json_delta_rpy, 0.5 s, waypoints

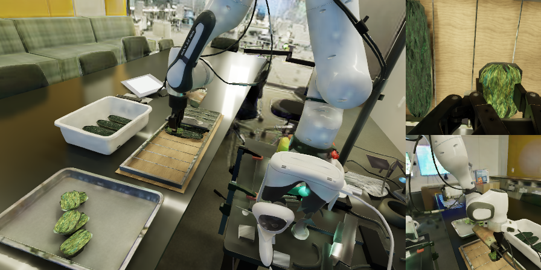R 505 -50 101, 0 0 -100, -16 99 0, 39. Camera 123 716 586, 28 -82 -50, -92 -38 12

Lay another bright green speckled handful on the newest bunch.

{"arm": {"position": {"x": 20.7, "y": -98.3, "z": -3.9}, "rotation": {"roll": 0.0, "pitch": -0.8, "yaw": -2.4}, "grip": 0.00}}
